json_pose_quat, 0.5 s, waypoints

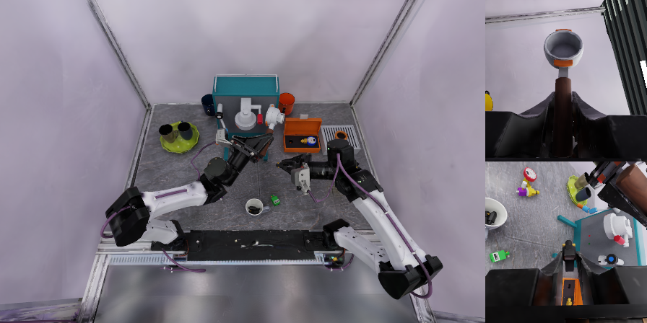R 200 -107 272, 24 90 -36, 69 10 72, 19. L 251 -44 365, 75 -58 31, -24 19 95, 22. Camera -171 29 951, 50 1 -87, 0 -100 -1
{"right": {"position": [0.200, -0.107, 0.272], "rotation": [0.123, -0.375, -0.733, -0.554], "gripper": 0.019}, "left": {"position": [0.251, -0.044, 0.365], "rotation": [0.726, 0.528, 0.260, 0.355], "gripper": 0.022}}

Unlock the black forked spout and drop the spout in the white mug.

{"right": {"position": [0.142, -0.034, 0.167], "rotation": [0.129, -0.486, -0.846, -0.176], "gripper": 0.000}, "left": {"position": [0.301, 0.016, 0.429], "rotation": [0.679, 0.517, 0.312, 0.417], "gripper": 0.000}}
